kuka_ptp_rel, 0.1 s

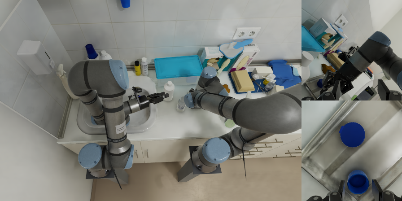R joints -71 -88 -139 -43 90 64, 374 -316 36, -1 0 -100, -71 -71 1, 45. L joints -91 -123 -147 90 21 -45, 320 -84 230, 34 -94 0, -67 -24 71, 60. Camera -195 12 1015, 52 -1 -85, -4 -100 -1

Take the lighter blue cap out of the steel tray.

R: PTP_REL {A1 0.01, A2 -0.21, A3 -0.11, A4 0.32, A5 0.00, A6 0.01}
R: GRIP(45.2)
L: GRIP(60.2)
